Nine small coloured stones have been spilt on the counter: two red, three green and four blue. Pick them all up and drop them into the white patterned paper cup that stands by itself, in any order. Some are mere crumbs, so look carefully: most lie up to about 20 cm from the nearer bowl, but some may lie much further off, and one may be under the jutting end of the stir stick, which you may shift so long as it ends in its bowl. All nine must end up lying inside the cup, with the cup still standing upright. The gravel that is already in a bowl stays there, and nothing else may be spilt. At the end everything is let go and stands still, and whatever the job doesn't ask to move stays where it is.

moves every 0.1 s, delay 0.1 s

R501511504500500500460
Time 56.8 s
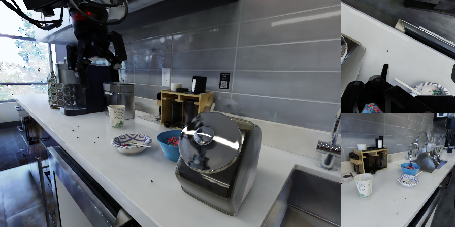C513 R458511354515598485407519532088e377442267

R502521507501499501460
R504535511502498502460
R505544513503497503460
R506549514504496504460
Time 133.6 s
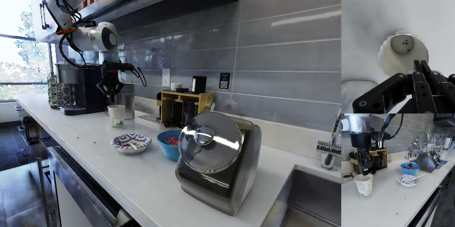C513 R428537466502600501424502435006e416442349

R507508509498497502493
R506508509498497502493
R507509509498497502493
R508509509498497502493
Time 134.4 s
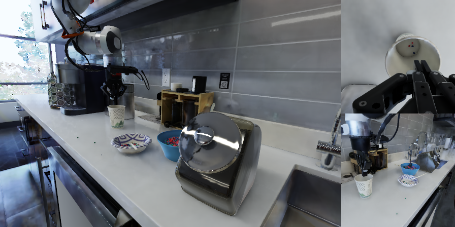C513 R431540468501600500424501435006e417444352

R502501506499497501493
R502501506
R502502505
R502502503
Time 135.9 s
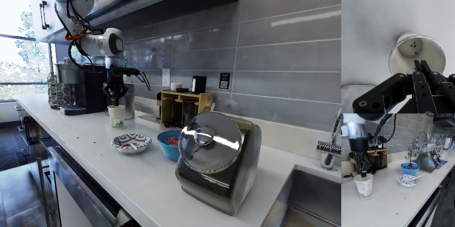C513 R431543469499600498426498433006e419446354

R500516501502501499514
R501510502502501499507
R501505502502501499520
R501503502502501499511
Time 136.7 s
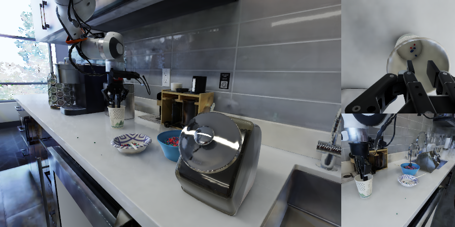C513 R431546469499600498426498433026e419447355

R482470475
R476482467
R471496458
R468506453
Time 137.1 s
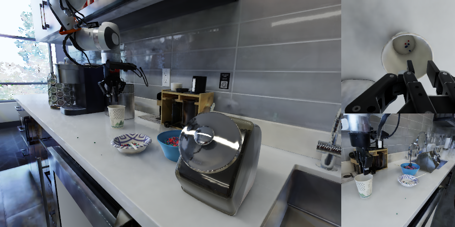C513 R429537467501600499427500431026e417443351

R467510451501503501500
R474509460502503501500
R475512461502503501500
R475514461502504501500
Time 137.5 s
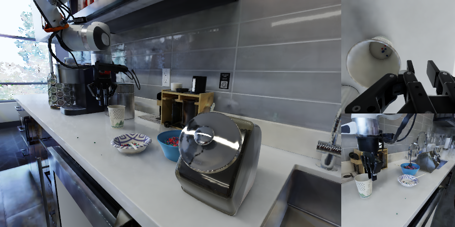C513 R420539455500600497428498431026e412437342

R472518459503504500500
R477515465503504500500
R477516465503503500500
R477518464503503500500
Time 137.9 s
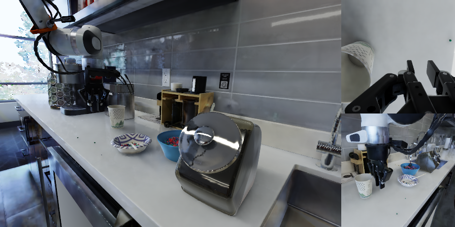C513 R414545447500600497428498431026e409435337

R475522462503504501500
R478518468502504501500
R479521469502504500500
R481523473503504500500
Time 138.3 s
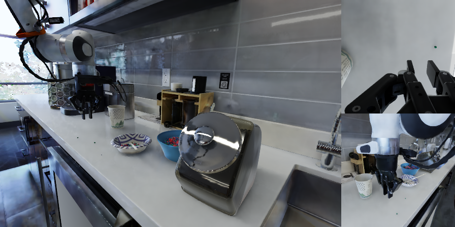C513 R408552437500600497428498431026e406433333

R482525474503503500500
R484521477503503500500
R488518483503503500500
R492515488503504500500
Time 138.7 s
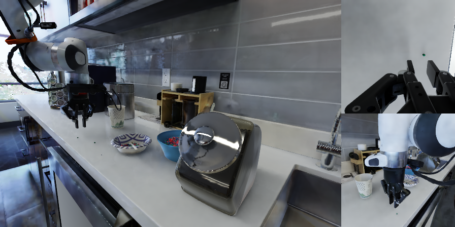C513 R403561431500600497428498431026e405432332

R494513491503504500500
R495512494502503500500
R495511496502503500500
R495511497502503500500
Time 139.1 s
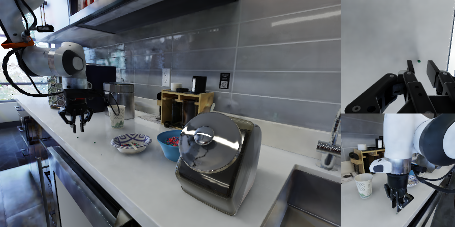C513 R402564428500600498427498431026e405432332

R495511498502503500500
R495511499502502500500
R496511499
R496508500
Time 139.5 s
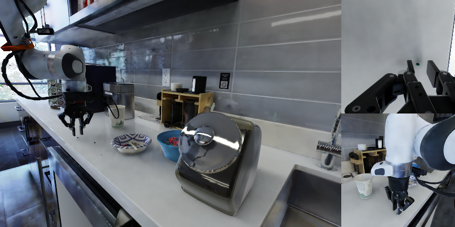C513 R402567428499600498427498432026e406433333

R497506500502502499500
R497503501502502499500
R497502501502503499500
R497502500502503499500
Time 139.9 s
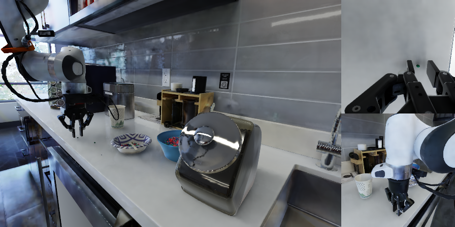C513 R402569428499600498427498432026e406433334

R497502500502502499500
R498501500
hold
hold
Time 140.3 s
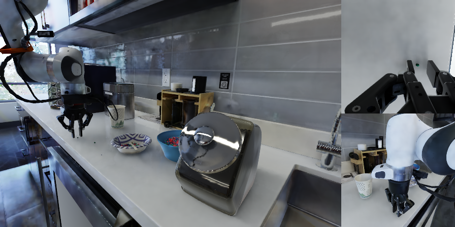C513 R401569428500600499426499433026e406433334

hold
hold
R502501500
R503503500
R503504500
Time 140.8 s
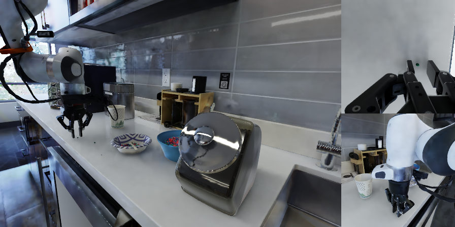C513 R401569428500600500426499433026e406433334

R502506500
R502507501
R502508501
R502508502
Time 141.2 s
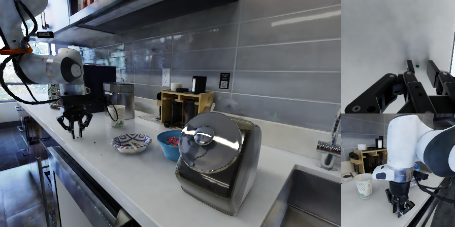C513 R401570428500600500426500433026e406433334

R502508502
R503509502
R502510501
R500500500
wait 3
R500500500500500500473
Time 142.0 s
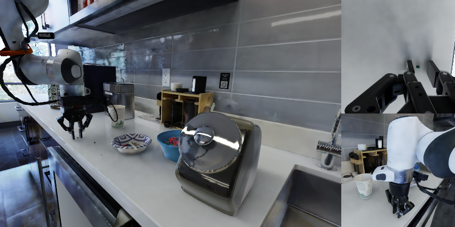C513 R401571428500600500426500433026e406433335

R500500500500500500473
R500501500500500500476
R500501500500500500486
R500501500500500500495
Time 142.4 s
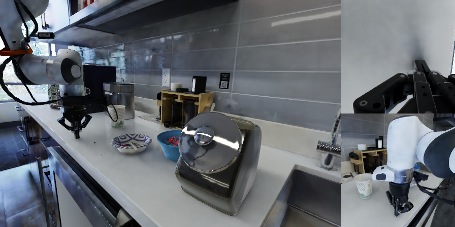C513 R401571428500600500426500433004e406433335

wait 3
R501488501
R502474502
R508456510
R513440517
R522433529
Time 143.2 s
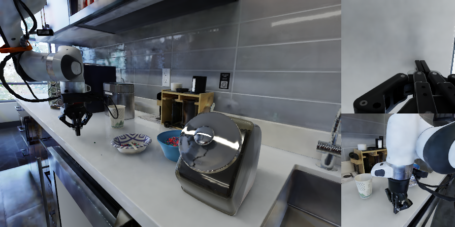C513 R402566430501600501425502434004e405433333

R529434538
R530447540498498502496
R529460539497498503496
R526471538496498503496
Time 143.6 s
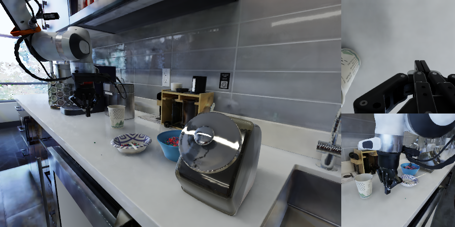C513 R410547440503600503425504434004e405432330

R518482530496498503496
R519486532497497503496
R522487534497497502496
R526485538497497501496
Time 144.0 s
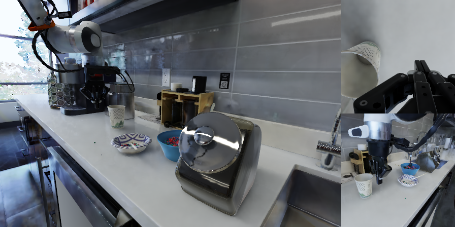C513 R416541449501600502424502435004e408434335

R523487533497497501496
R523491533497497501496
R523494531497497501496
R522496530497497501496
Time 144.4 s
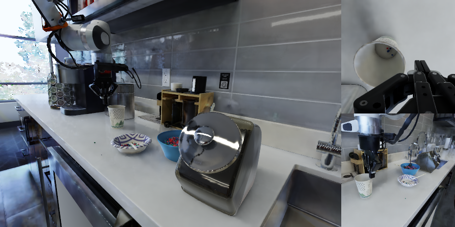C513 R423538458501600502424502435004e412437342

R520497527497497501496
R517497523497497501496
R513497516497497501496
R511500512498497501496
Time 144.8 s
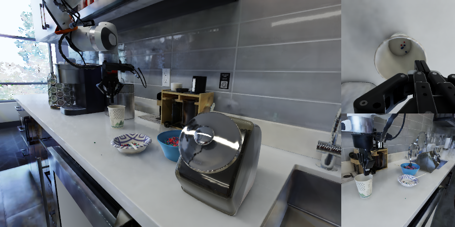C513 R428538465501600501424501435004e415441348

R509502509498497501496
R508504507498497501496
R508505506498497501496
R509505506498497500496
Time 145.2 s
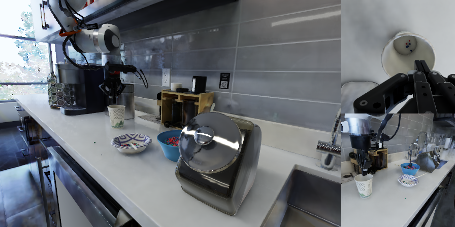C513 R429539467500600501424501435004e416443351

R509505507498497500496
R508503506498497500496
R506501505499497501496
R505499503499497501496
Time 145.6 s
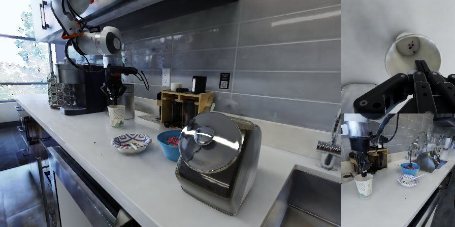C513 R430541468501600500424501435004e417445353

R505497502499497501496
R505497502499497500496
R505497502499497500496
R504498501
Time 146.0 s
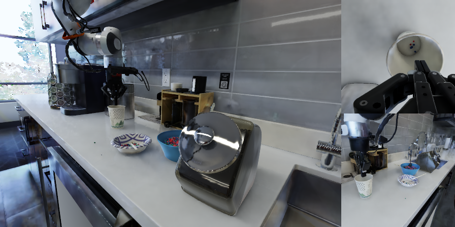C513 R431541469501600500425501434004e417445353

R503499500
hold
hold
hold
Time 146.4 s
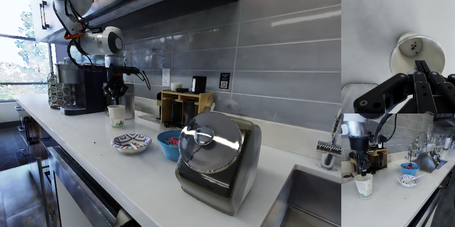C513 R432541469500600500426500433004e418446354

hold
hold
hold
hold
hold
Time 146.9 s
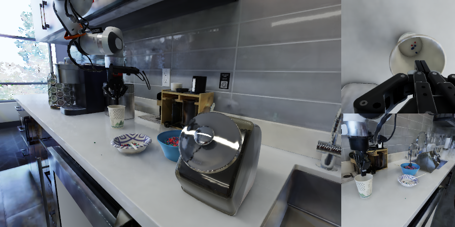C513 R431541469500600499426500432004e418446354

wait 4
R499511500
R499521499
R499524500
R499522501
R499515502502501500514
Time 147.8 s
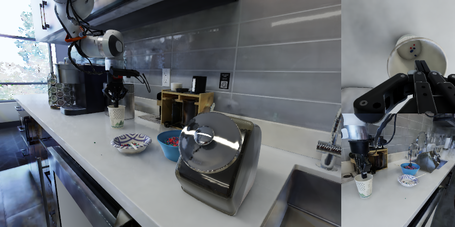C513 R431544468500600498427498432004e418447355

R500509503502501500509
R500504502502501500522
R500502502503501500513
R500488501503501499511
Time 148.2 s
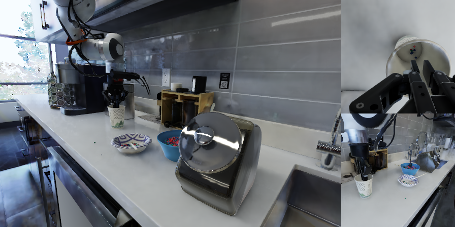C513 R431547468500600497427498432019e419447356

R499474499
R498466490
R497462482
R495471469
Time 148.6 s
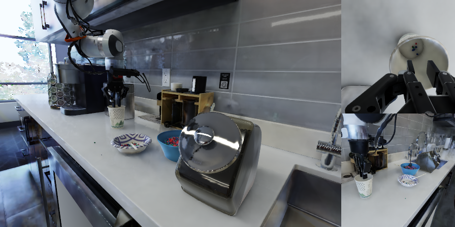C513 R432542469501600499427500432026e418446354

R493482459
R491496449
R490505444
R490509442
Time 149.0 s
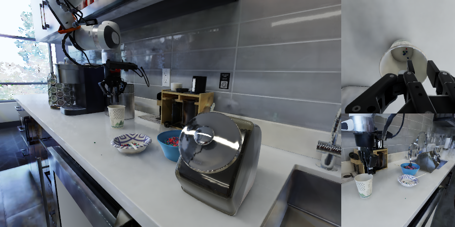C513 R431537461502600498426500433026e415440347

R492508452
R492510453
R492512453503500502500
R492515450503500502500
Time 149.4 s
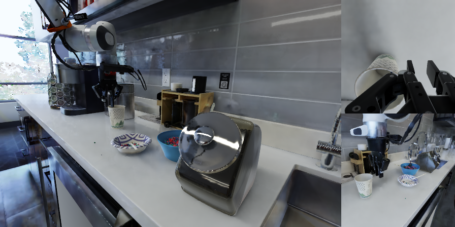C513 R429541448502600497426499433026e412435338

R494512457503500502500
R494514457503500501500
R494516457503500501500
R494520455503500501500
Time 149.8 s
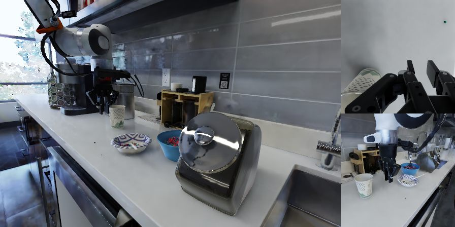C513 R427546437501600496426498433026e409432331

R495515462503500501500
R496518464503500501500
R496521465504500501500
R496523465504500501500
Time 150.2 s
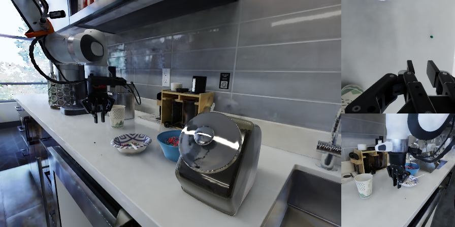C513 R426553426501600496426498432026e406431326

R497521468504501501500
R498519476503501501500
R499516483503501501500
R500513489503501501500
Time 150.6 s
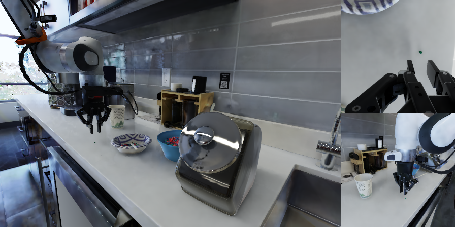C513 R424562418501600496426498432026e405430324

R501511493503501501500
R501510495503501501500
R502510497503501501500
R502510498503501501500
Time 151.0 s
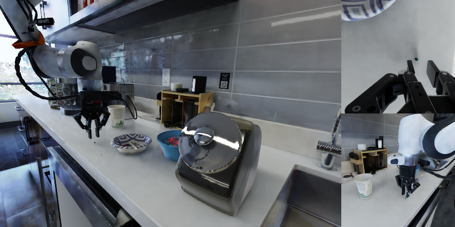C513 R424565416501600497426499432026e406430324

R502509498
R502508499
R502508500
R503506501
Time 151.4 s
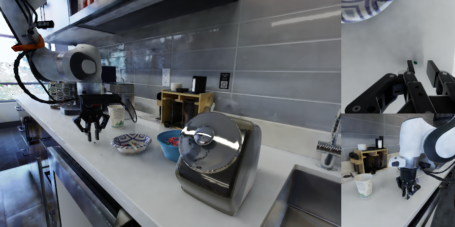C513 R424568415501600497426499433026e406430325

R503504501
R503503501
R503501501
R503501501
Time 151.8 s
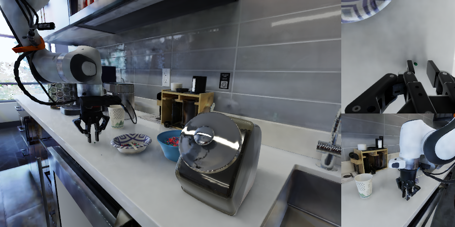C513 R424569415500600498426499433026e407431326

R503501500
hold
hold
R498499500
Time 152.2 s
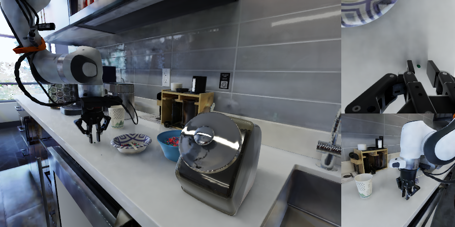C513 R425569415501600499425500433026e407431326

R498499500
R498499500
R498499500
hold
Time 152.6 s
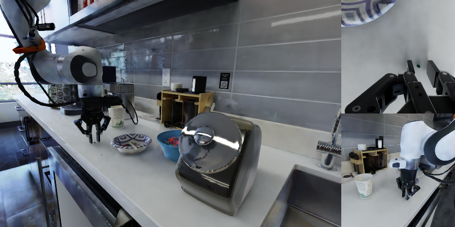C513 R425569415501600499426500433026e407431326

hold
hold
hold
hold
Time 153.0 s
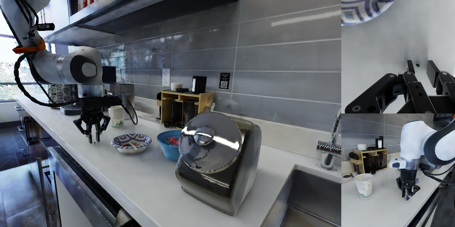C513 R424569415500600499426500433026e407431326

R501500500
R501502501
R501503501
R501505501
R501507500
R501508500
R501510501
R501510502
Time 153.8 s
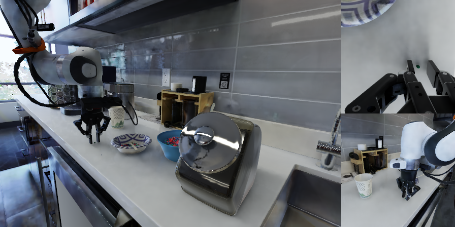C513 R425570415500600500426500433026e407431326

R501511502
R501511502
R501512502
R501514501
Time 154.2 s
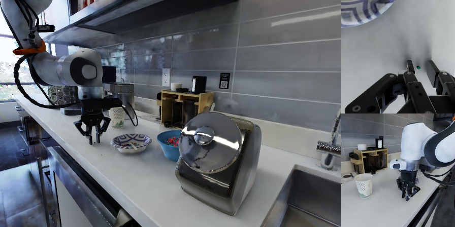C513 R424571415500600500425500433026e407431327

R500500500500500500500
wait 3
R500500500500500500474
R500500500500500500474
R500500500500500500476
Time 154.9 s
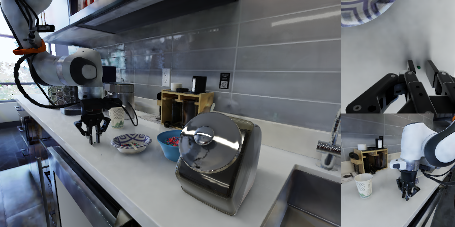C513 R424571415500600500425500433018e407431327

R499499499500500500486
R500499499500500500495
hold
hold
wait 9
